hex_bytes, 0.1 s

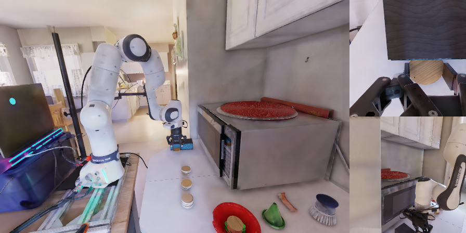R -8 494 892, -1 100 -2, 100 1 -2, 50. Camera 523, -1 28 96, 100 5 0

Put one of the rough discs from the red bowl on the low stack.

8027908038008008009AC
